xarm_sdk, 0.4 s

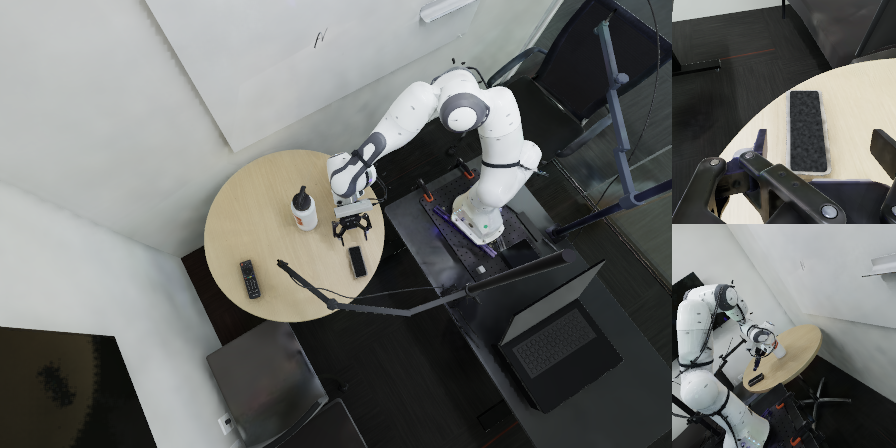R 489 -110 109, 22 78 -58, 96 -27 0, 87. Camera 715 140 1384, -15 -26 -95, -86 50 0
arm.set_servo_cartesian([488.9, -109.6, 108.6, -179.6, -54.4, 74.0])
arm.set_gripper_position(848)

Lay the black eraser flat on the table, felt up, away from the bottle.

finish()
